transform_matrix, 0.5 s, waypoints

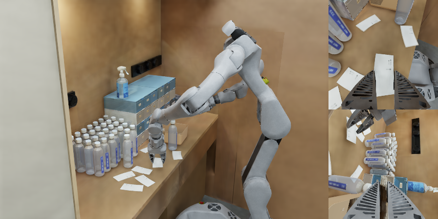R 301 -141 263, 92 13 -36, 36 4 93, 18. L 390 100 56, 4 -46 -88, -100 -8 0, 52. Camera 124 1776 991, 13 -93 -34, -99 -14 0
right matrix: -0.134 0.357 0.925 0.301 0.991 0.037 0.129 -0.141 0.012 0.934 -0.358 0.263; gripper: 0.018
left matrix: 0.068 -0.997 0.038 0.390 -0.882 -0.078 -0.465 0.100 0.466 -0.002 -0.885 0.056; gripper: 0.052

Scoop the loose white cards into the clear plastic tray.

right matrix: -0.076 0.404 0.912 0.346 0.997 0.022 0.073 -0.194 0.009 0.915 -0.404 0.265; gripper: 0.017
left matrix: 0.069 -0.997 0.037 0.390 -0.882 -0.078 -0.465 0.100 0.466 -0.001 -0.885 0.056; gripper: 0.047
